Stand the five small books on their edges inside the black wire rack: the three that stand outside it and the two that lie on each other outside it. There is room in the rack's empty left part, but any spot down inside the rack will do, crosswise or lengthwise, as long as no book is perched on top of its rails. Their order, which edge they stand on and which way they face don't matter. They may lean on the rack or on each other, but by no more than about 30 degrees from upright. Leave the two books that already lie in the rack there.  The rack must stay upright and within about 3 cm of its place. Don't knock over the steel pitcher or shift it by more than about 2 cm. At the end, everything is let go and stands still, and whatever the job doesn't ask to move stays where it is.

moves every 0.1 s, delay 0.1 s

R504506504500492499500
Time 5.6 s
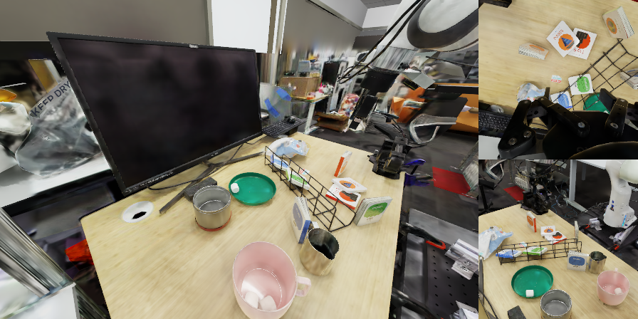C531 R595549388487599510449502414089e659441285

R508511508500485498500
R512517512500478497500
R513519515500475497500
R512520518500474497493
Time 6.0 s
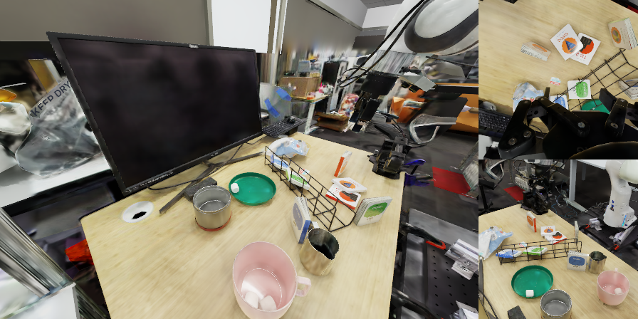C531 R599553389489599507465503406089e657441287

R510519519500473498493
R508518521500473498490
R508518521500473498495
R508518522500473497491
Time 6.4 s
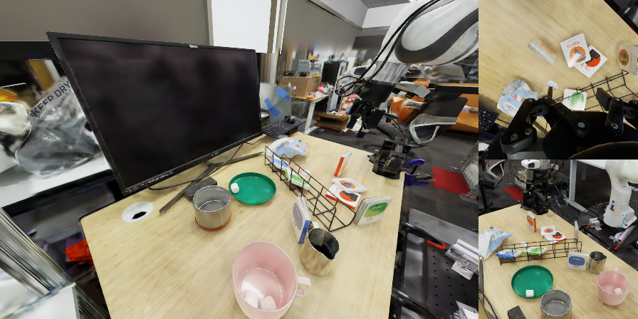C531 R603559392491599504492503400076e654441292

R508518522500473497495
R509518523500473497491
R509518523501473498495
R510518523501473498490
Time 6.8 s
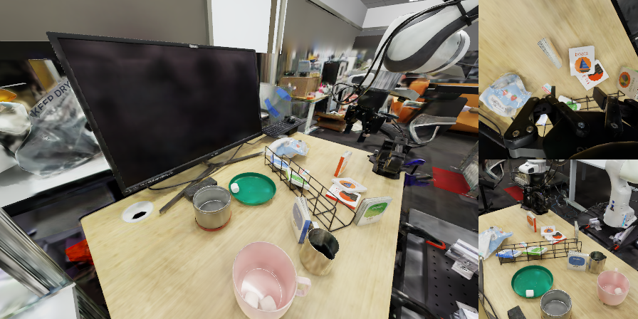C531 R607565396493600501519502402066e649442298

R510518522501473498495
R510518522501473497491
R510518523501474497495
R511519523501476497491
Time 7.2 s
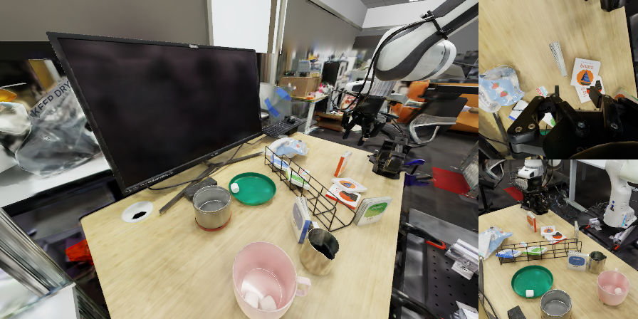C531 R611571400497600499544501410056e644444303

R511519523500479498494
R510515521500484499500
R509513520501488499494
R509510519501492500494
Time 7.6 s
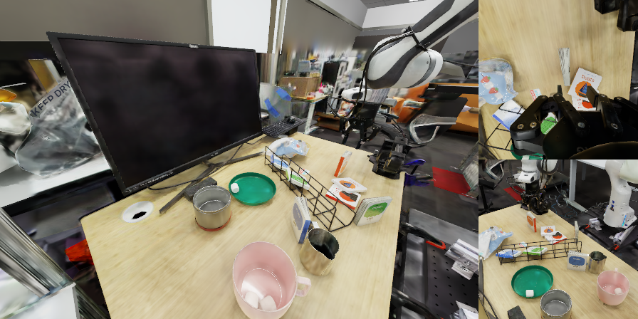C531 R613576403499600498559499419049e639445307

R507508516501494500500
R506507515501495500500
R506506514501496500500
R505506514501496501500
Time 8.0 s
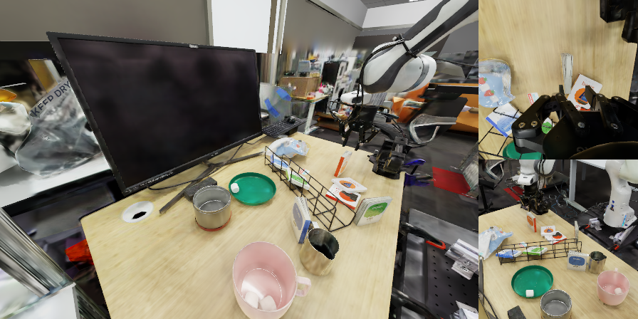C531 R616579405501600498564498423044e636447310

R505506514501496501500
R504504513501497501500
R502502511
R500500510
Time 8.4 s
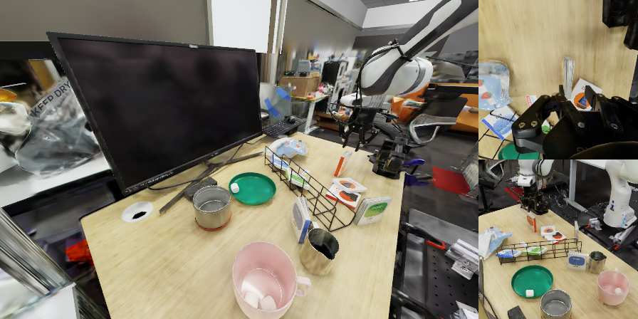C531 R617581407501600498566498425044e635448312

R499499508
R499499508
R499499506
R499500504
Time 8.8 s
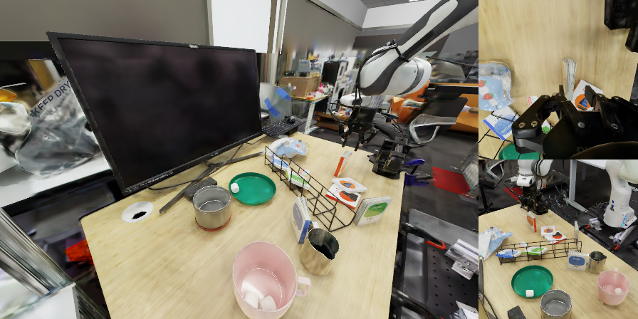C531 R617580408500600498567499426044e635448313

R499500502
hold
hold
hold
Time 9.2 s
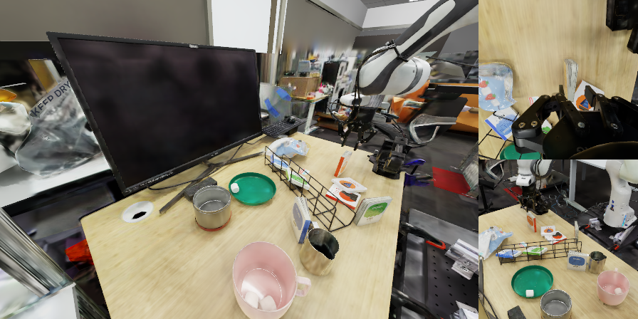C531 R617580409500600499567499426044e634449313

hold
R501511500500499500500
R502523501
R503533501500497500500
R504539500500497499500
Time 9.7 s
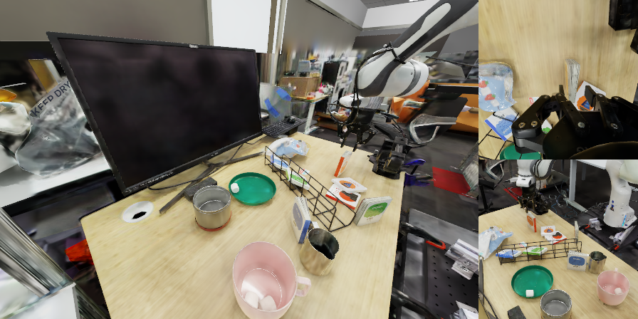C531 R617584409499600499568500426044e633450315

R504533500
R503524499
R501512499500499500489
R500502500500499500489
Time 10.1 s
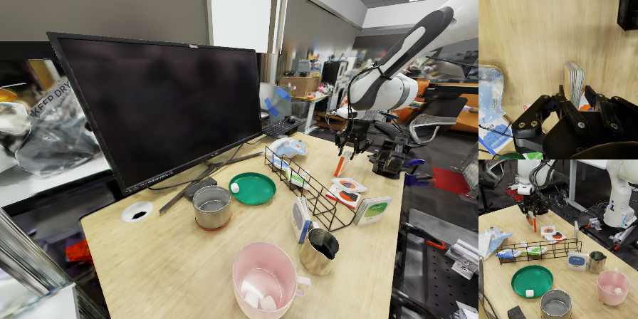C531 R618593409500600498569499428041e629453320

R499497500500500501480
R499495501501500501488
R499495500500500501470
R500495499500500500479
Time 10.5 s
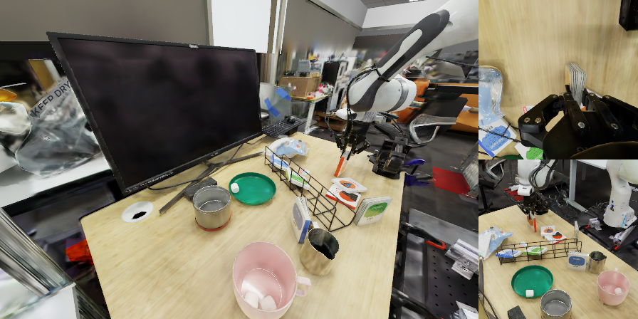C531 R618594410500600499569499428020e629454320

R499493499500500500480
R499492498500500500486
R500477498500500500486
R500462497500500500486
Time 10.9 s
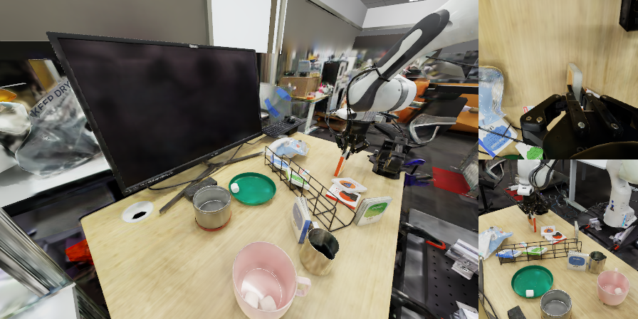C531 R618593410500600499569500428014e630453319

R500441496
R501424493
R501414490
R501411487
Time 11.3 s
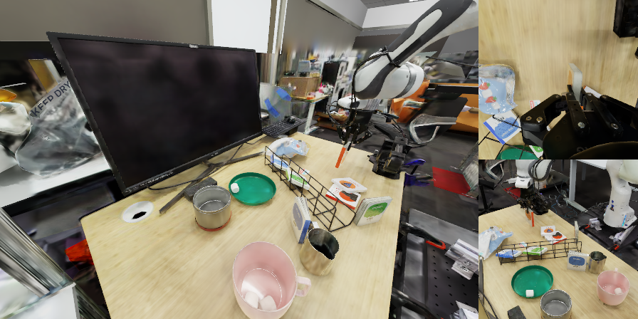C531 R617577413500600501570501429014e635449313

R495424481498505500490
R490438476498508499490
R480460468498515499490
R472477463497520498490
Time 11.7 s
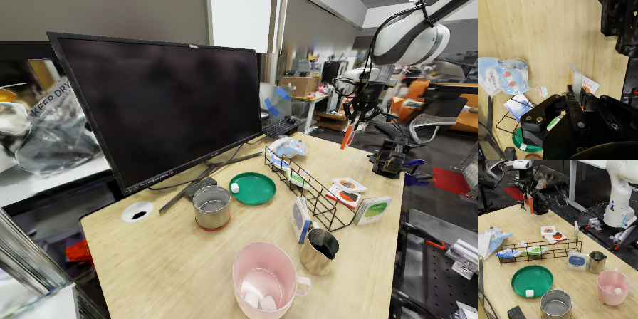C531 R614557410498600501566502425014e644444304

R478489468497517498490
R476496466497518498490
R475499464498520498490
R480498467498517497490
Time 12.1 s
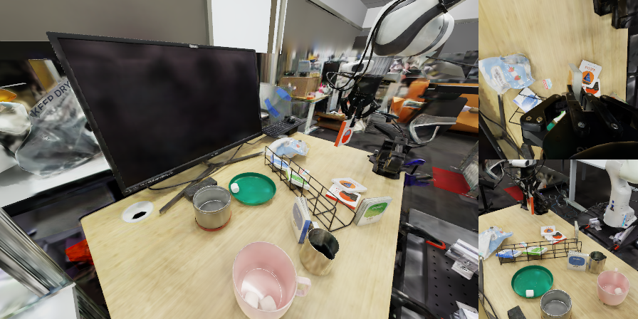C531 R604555404497600500551501414014e646443300

R477497465499518498490
R474496464499520498490
R480496468499518498490
R477496466499519498490
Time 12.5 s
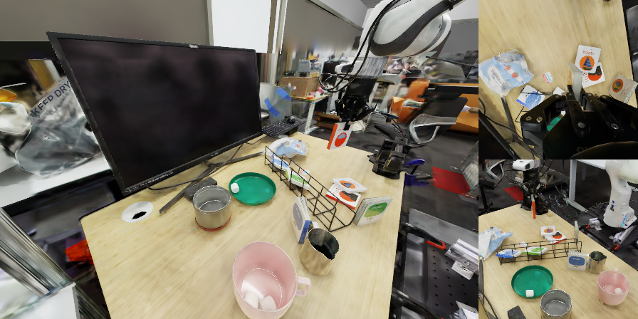C531 R595555397497600499535500406014e646442298

R475496465500521498490
R481497468500518498490
R478497467500519498490
R476497466500520498490
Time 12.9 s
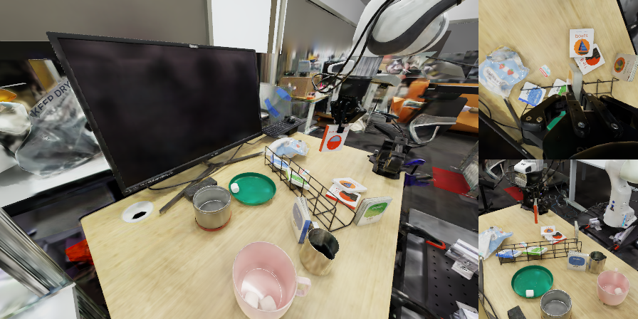C531 R586555389497600499518499402014e646442296

R481497471500518498490
R478497469500519498490
R476497468500521498490
R481497471500518498490
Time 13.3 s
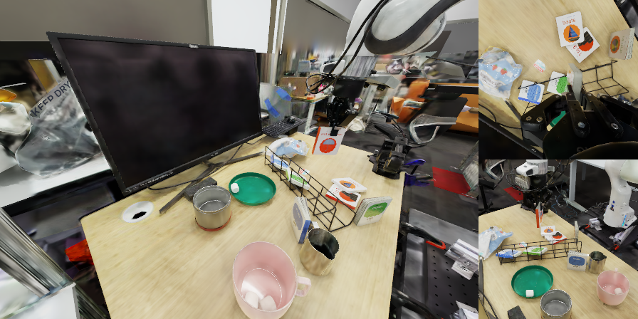C531 R577555383497600499499499400014e645442295

R481499471500516498490
R483500473500515498490
R485501474500514498490
R488501478501512498490
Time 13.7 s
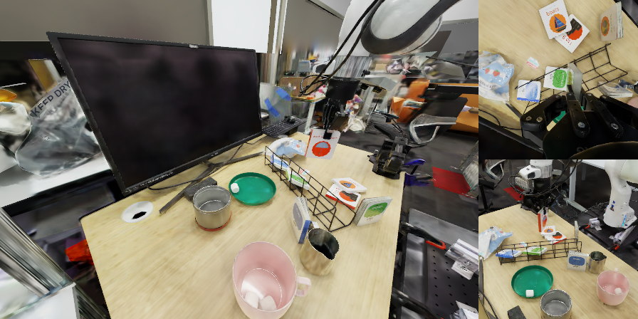C531 R569555376497600499485498401014e644442294

R492504481501508498490
R495506485501506498490
R497507488501504498490
R497507490501503498490
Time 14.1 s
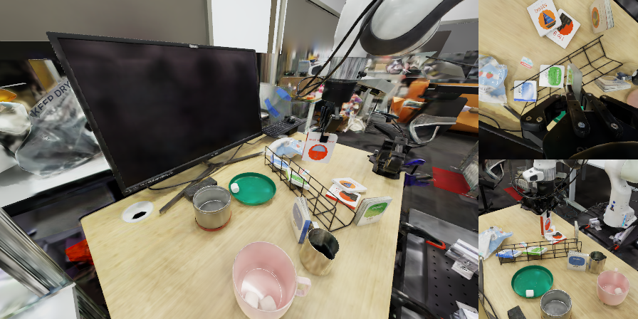C531 R566556372498600499479498402014e643442293

R497508491
R496508492
R496508492
R497507493
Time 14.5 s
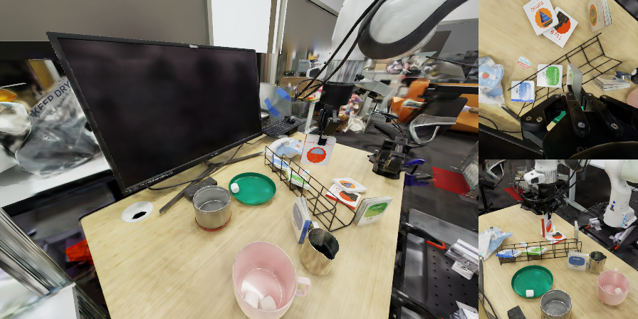C531 R564558371498600498479498402014e642442293

R499506494
R501504495
R502503495
R502502495
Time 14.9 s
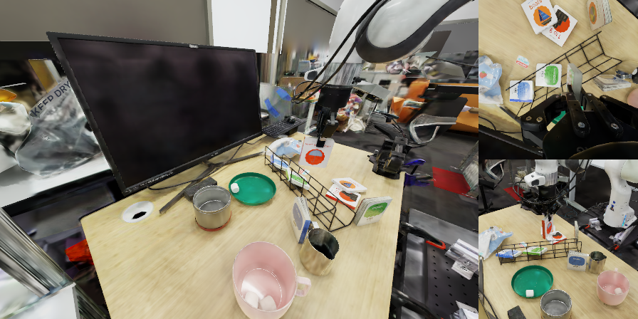C531 R564559370499600499479498402014e641442294

R502502495
R502501496
R503500498
R504499500
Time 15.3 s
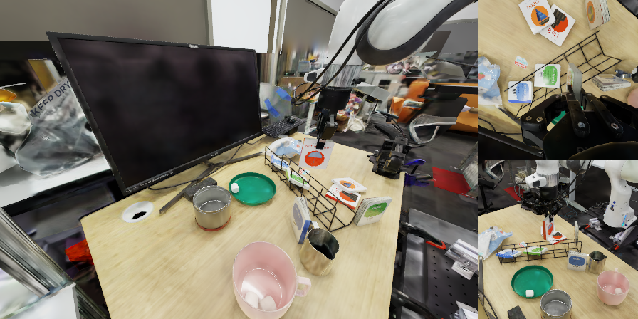C531 R563560369499600499477499403014e641442294

R504498501
R503497501
R502497500
R501498499
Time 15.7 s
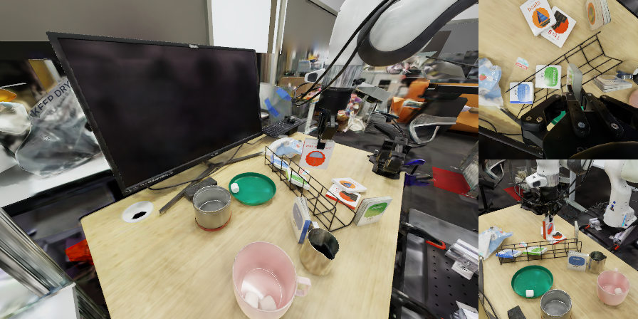C531 R564559369499600500477500403014e642442294

hold
hold
hold
hold
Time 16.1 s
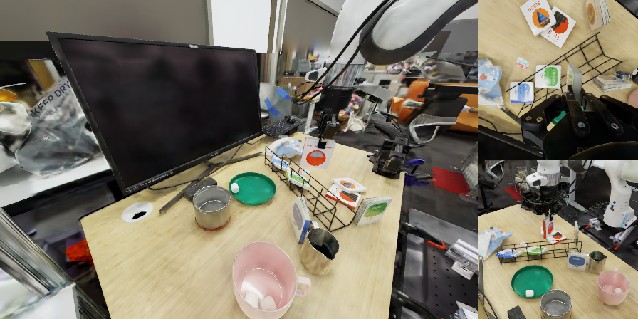C531 R564559369499600500477499403014e642442293

hold
R504511500
R509522499500499499490
R508533500
R506540501
R502544502
R500545504
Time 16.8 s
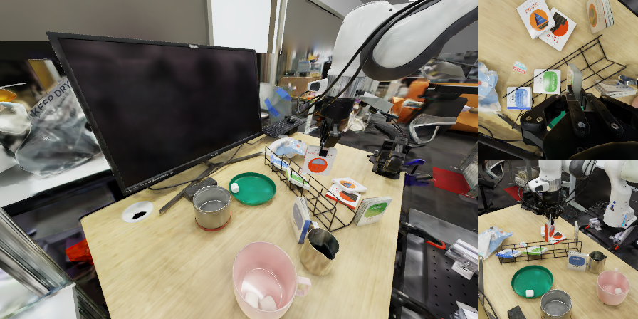C531 R567568368500600500477500403014e640443295

R498546504
R497543504
R496533503
R496529502
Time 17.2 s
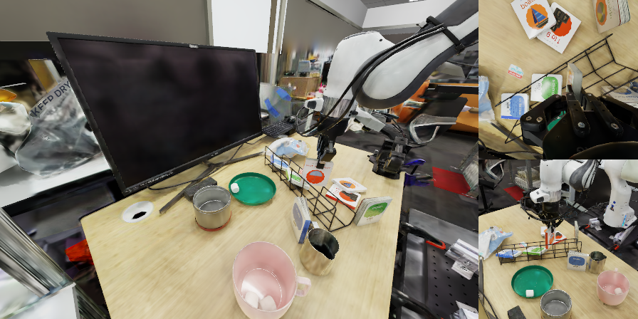C531 R568580368501600501477501403014e634444299

R495525502
R496524501
R496522501
R495519502
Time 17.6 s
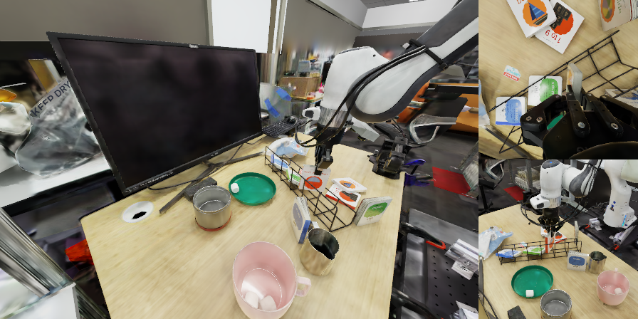C531 R568586368501600501477501403014e630446301

R494516504
R493514505
R493511505
R492511507
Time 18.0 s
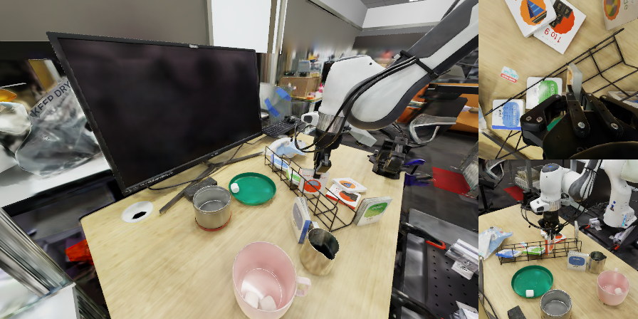C531 R568588368501600501477501403014e628447302

R492510509
R491509510
R492508509
R493507508
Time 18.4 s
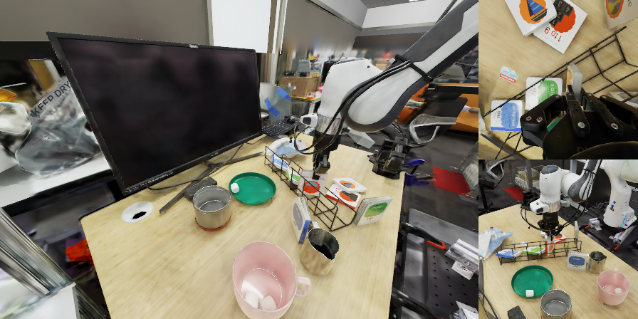C531 R567590369501600501477501403014e627447303

R493506507
R494505507
R494505506
R495505506
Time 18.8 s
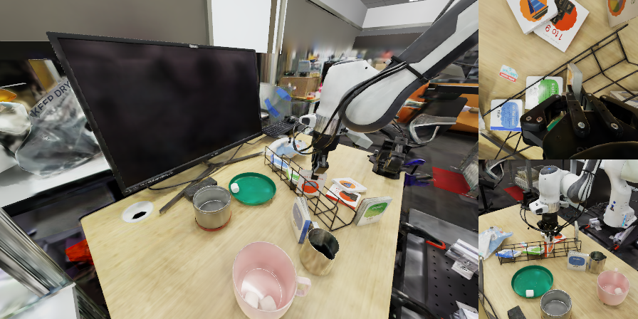C531 R566590370501600500478501403014e626448304

R497504504
R499503502
hold
hold
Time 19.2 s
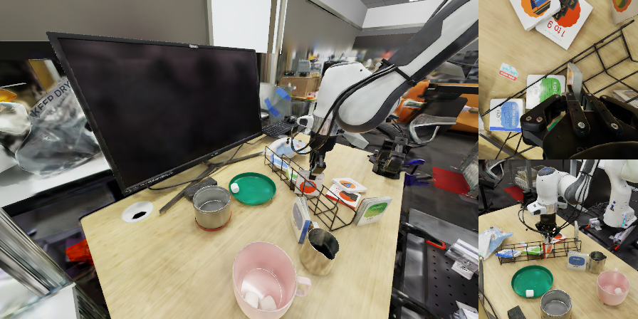C531 R566592371500600500478500402014e624449305

R500498498
R500498499
R500498499
R501498499
